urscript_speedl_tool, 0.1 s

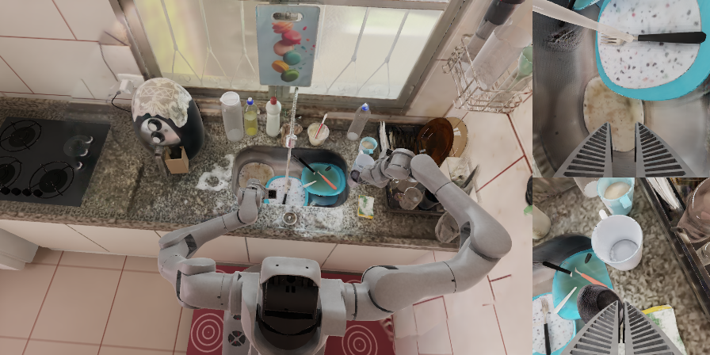R 415 1162 626, -6 95 32, 89 20 -41, 5. L -36 1306 666, 4 84 55, -7 55 -83, 33. Camera 1420, 0 88 48, 100 -1 0

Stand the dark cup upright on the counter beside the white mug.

speedl(in_tool([0.101, 0.109, -0.010, -0.06, 0.12, 0.28]), a=5) # right
rq_move(255) # right
speedl(in_tool([0.004, -0.006, 0.001, 0.00, 0.00, 0.00]), a=5) # left
rq_move(186) # left
